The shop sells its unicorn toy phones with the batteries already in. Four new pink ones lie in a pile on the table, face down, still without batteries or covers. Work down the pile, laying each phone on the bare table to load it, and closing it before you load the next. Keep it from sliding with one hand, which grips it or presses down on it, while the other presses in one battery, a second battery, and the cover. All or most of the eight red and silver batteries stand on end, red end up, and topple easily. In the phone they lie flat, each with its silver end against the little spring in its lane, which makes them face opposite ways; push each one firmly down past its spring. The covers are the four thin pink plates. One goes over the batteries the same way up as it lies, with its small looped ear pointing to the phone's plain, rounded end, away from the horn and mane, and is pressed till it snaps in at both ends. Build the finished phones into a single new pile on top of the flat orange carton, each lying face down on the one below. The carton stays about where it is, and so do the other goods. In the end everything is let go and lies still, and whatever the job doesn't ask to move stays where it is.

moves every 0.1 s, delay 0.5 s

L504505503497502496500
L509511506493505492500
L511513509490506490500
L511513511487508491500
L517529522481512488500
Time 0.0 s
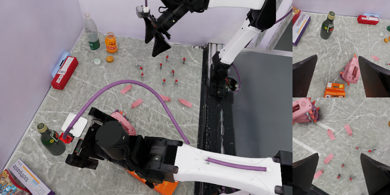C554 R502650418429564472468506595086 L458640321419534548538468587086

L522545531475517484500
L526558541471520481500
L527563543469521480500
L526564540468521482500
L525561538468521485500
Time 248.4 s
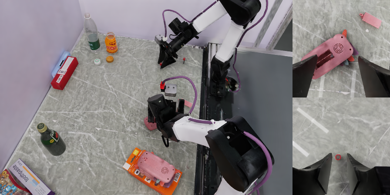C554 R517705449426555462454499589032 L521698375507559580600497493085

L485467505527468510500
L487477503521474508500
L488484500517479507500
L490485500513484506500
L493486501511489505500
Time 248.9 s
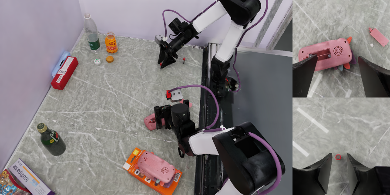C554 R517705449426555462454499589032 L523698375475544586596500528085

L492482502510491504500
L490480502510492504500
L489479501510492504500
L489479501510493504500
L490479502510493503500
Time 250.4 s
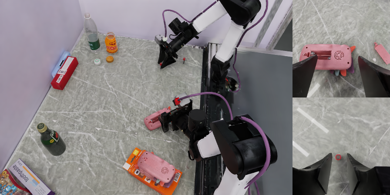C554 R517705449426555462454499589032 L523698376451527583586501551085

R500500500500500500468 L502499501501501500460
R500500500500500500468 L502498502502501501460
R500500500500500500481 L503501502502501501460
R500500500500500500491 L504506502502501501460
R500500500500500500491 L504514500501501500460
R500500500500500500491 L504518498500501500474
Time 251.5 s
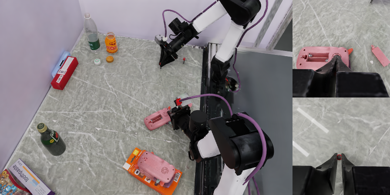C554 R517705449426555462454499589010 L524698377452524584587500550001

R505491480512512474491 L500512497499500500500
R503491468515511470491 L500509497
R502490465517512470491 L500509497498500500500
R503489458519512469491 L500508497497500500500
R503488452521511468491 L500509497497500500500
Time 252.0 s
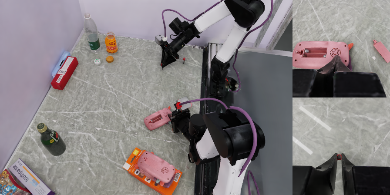C554 R519704447429560463456503590010 L525703376452524584587500549000

R502488445521509467491 L500509497496500499500
R502489442521508467491 L500509497496500499500
R504491442521507468491 L500509497496500500500
R506491441521505469491 L500509497496500500500
R505491443521504472491 L500509497496500499500
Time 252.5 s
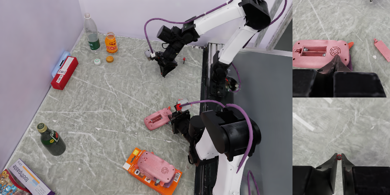C554 R519701426454585474454502589010 L525704376452523585587500549000

R503491445520503474491 L500508497497500499500
R500494456517502480491 L500508497497500499500
R498498466514502484491 L501508498497500500500
R500501479512502487491 L501508498497500500500
R498503485510501490491 L501508498497500499500
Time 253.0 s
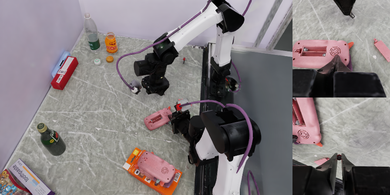C554 R516699395493599492450503587010 L525704376452523585587500549000

R497502491507501494491 L500508497497500499500
R496501495505500497491 L500508497497500499500
R499496499503500499491 L501507497497500499500
R500493501 L501507498497500499500
R501492503 L501507498497500499500
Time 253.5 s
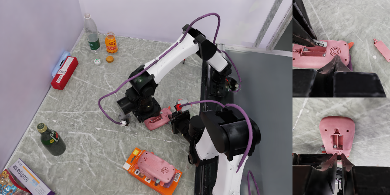C554 R511703373513599505448502586010 L525704376452523585587500549000

R500492504 L500507497497500499500
R500492504 L500507497497500500500
R500492504 L501506498497500500500
R500493503 L501505498
R499494503 L501505498
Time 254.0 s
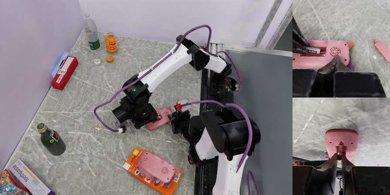C554 R509705370517598508448502586010 L525704376452523585587500549000

R499496503 L500505498
R499498502 L500505498
L500505498
L500505498
L500505498
L500505498
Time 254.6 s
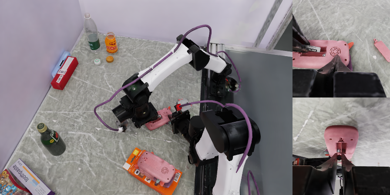C554 R510704370517598509449501586010 L525704376452523585587500549000

L500505498
L500505498
R499501498 L500505498
R499502497499501501491 L500505498
R501504497 L500505498
R503506497 L500505498
R504507498 L500505498
R505507498 L500505498
R503504497 L500505498
R501502497499500502491 L500505498
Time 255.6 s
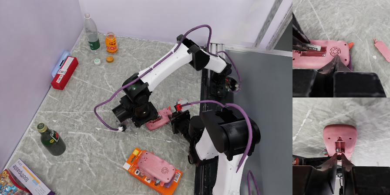C554 R510704371517598510449500586010 L525704376452523585587500549000

R500500497 L500505498
R500498498 L500505498
R501498498 L500505498
R501498498 L500505498
R501498498 L500505498
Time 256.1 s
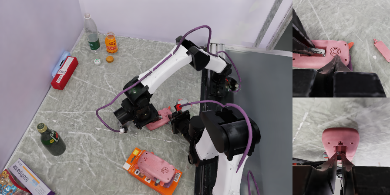C554 R511707371518598511450500586010 L525704376452523585587500549000

R501498498 L500505498
R500498498 L500505498
R500498498 L500505498
R500499499 L500505498
L500505498
L500505498
L500505498
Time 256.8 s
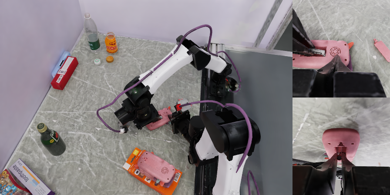C554 R511707371517598511450499587010 L525704376452523585587500549000

L500505498
L500505498
L500505498
R500499500500500499514 L500505498
R500499500500500499507 L500505498
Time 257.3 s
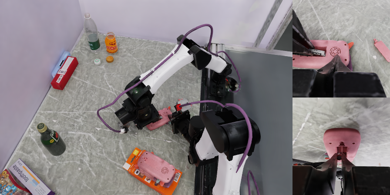C554 R511707371516598510450499586010 L525704376452523585587500549000

R500499500500500499506 L500505498
L500505498
L500505498
L500505498
L500505498
R492502494495501505500 L500505498
R485505489490501511500 L500505498
R485503489485501517500 L500505498
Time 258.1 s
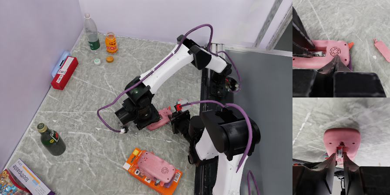C554 R511707371516598510450499586017 L525704376452523585587500549000

R488498490481501521500 L500505498
R493493494482501520500 L500505498
R494492496484501518500 L500505498
R496497500489501512500 L500505498
R500504504494501507500 L500505498
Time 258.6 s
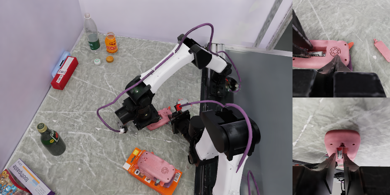C554 R511707370513599508450500586017 L525704376452523585587500549000

R498507503497501503500 L500505498
R497507502498501502500 L500505498
R495505500498501502500 L500505498
R495505500498501502500 L500505498
R495505500498501502500 L500505498
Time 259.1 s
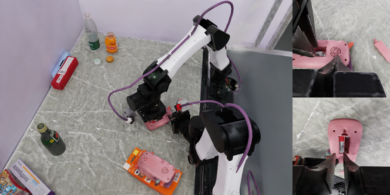C554 R514703371497600493449504586017 L525704376452523585587500549000

R496505500498501502500 L500505498
R496504500 L500505498
R497502500 L500505498
R498500499 L500505498
L500505498
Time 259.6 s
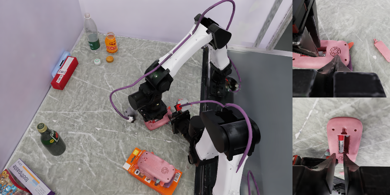C554 R514704371496600493450504586017 L525704376452523585587500549000

L500505498
L500505498
L500505498
L500505498
L500505498
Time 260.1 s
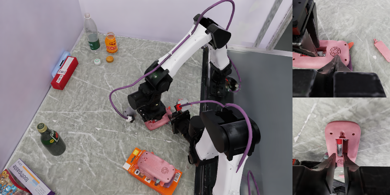C554 R513705371494599491450505587017 L525704376452523585587500549000

R501500500500500500483 L500505498
R500501500500499500483 L500505498
R500504499500499501492 L500505498
R500506497 L500505498
R500509497 L500505498
R500510497 L500505498
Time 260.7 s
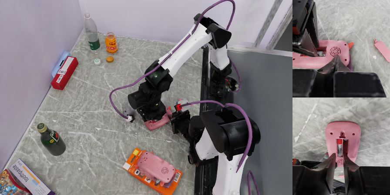C554 R513705371494599491450505587013 L525704376452523585587500549000

R501511498 L500505498
R502513500 L500505498
R503514500 L500505498
R504516501 L500505498
R504516501502499498500 L500505498
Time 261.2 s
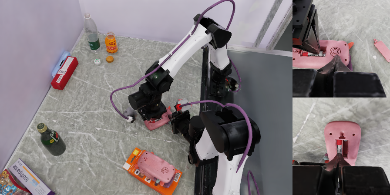C554 R513706372494599491450505587000 L525704376452523585587500549000

R505516502502499497500 L500505498
R505516502502499497500 L500505498
R505515502502499497500 L500505498
R505515501502499497500 L500505498
R504513500502499497500 L500505498
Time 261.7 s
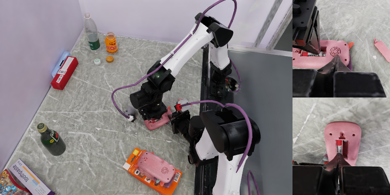C554 R513707372491599489450505586000 L525704376452523585587500549000

R503512500502499497500 L500505498
R503512500502499497500 L500505498
R503511500502499497500 L500505498
R502510500502499498500 L500505498
R502510501 L500505498
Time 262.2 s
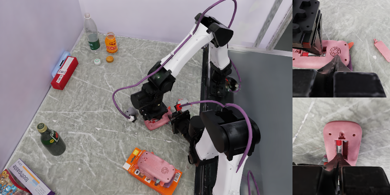C554 R514708372492599489450505586000 L525704376452523585587500549000

R502510501 L500505498
R501510501 L500505498
R501510501 L500505498
R501509501 L500505498
R501509501 L500505498
R501509501 L500505498
R501509501 L500505498
R501509501 L500505498
R504505504503500497500 L500505498
R508501506504500495500 L500505498
R508489507504500495500 L500505498
R509478507504499495500 L500505498
R507472511503498497500 L500505498
R504468512501497499500 L500505498
R509469531502495499500 L500505498
R515467548503493498500 L500505498
R523466569505493497500 L500505498
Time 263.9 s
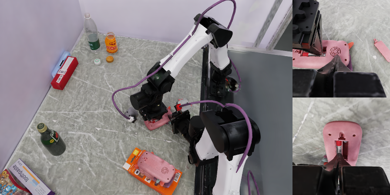C554 R514708372494599491450505587000 L525704376452523585587500549000

R530469581506492495500 L500505498
R534475584508491494500 L500505498
R534479583508490493500 L500505498
R533483583508490494500 L500505498
R532485584509490495500 L500505498
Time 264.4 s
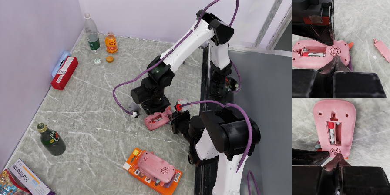C554 R518703381500600495447504585000 L525704376452523585587500549000

R532488586509489495500 L500505498
R532490586510488495500 L500505498
R532492586510489495500 L500505498
R533494585510490495500 L500505498
R529496574509493495500 L500505498
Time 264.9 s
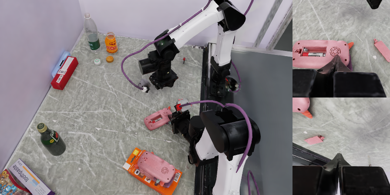C554 R530697411508600500444505583000 L525704376452523585587500549000

R525498563508494496500 L500505498
R517501545507495497500 L500505498
R514503534506496498500 L500505498
R511501522505498499500 L500505498
R510500515504499499500 L500505498
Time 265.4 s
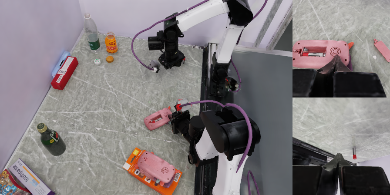C554 R542697443514599508442502582000 L525704376452523585587500549000

R507497510503500499500 L500505498
R505495507503499499500 L500505498
R504494506503499499500 L500505498
R504494505503499499500 L500505498
R504494505 L500505498
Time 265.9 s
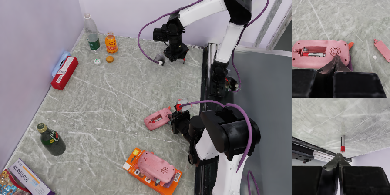C554 R548700457518598511442501581000 L525704376452523585587500549000

R504494505 L500505498
R504494505 L500505498
R503495503 L500505498
R503496502 L500505498
R503497500 L500505498
